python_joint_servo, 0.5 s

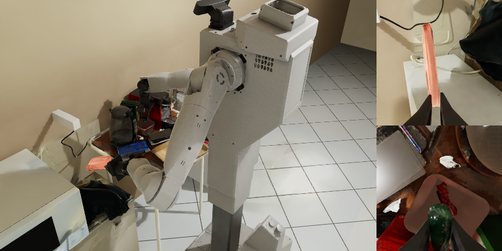R joints -45 -19 55 52 35 6 76, 667 -106 105, -9 15 -98, 87 49 0, 23. L joints -29 59 -18 -110 -32 29 -10, 441 385 176, 91 4 -41, -41 -2 -91, 9. Torso joints -157. Base. Head -12 65. Camera -685 1224 1337, 50 -65 -56, -79 -61 0
right.servo_j([-0.778, -0.327, 0.961, 0.908, 0.608, 0.107, 1.335])
right.gripper.move(0.023)
left.servo_j([-0.499, 1.024, -0.314, -1.923, -0.555, 0.499, -0.177])
left.gripper.move(0.009)
torso.move(-0.157)
base.move(0.000, 0.000, 0.000)
head.move(-0.206, 1.128)

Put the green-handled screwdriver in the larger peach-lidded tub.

right.servo_j([-0.799, -0.231, 0.994, 0.655, 0.634, 0.215, 1.207])
right.gripper.move(0.000)
left.gripper.move(0.000)
head.move(-0.206, 1.127)
